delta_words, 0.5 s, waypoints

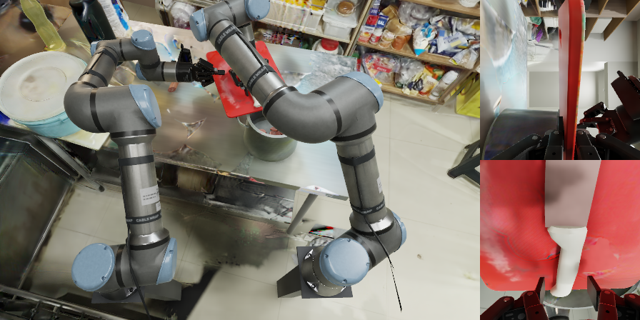R 59 806 700, 25 82 -51, 92 -4 38, 56. L -61 840 813, 100 -3 -6, -3 -100 0, 9. Camera 1022, 1 89 46, 100 -1 0

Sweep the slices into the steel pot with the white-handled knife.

R right 60 up 80 near 40 tipaway 17 cw 3 tipleft 6 open 13 L right 0 ccw 1 close 9
